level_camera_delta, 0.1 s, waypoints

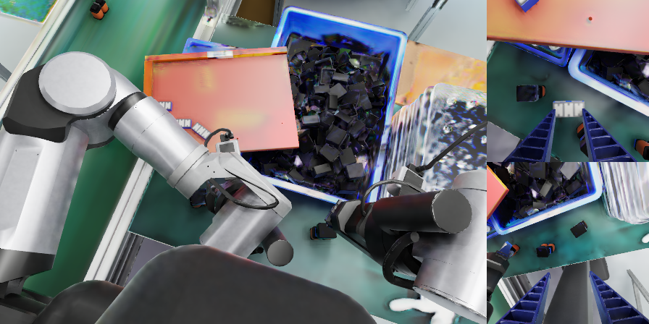R 174 575 64, -8 98 19, 81 18 -56, 57. L -17 702 173, -9 90 42, 98 0 20, 37. Camera 835, 0 95 32, 100 0 0

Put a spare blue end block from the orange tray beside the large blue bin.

R500500500500500500501 L500509492500501500488
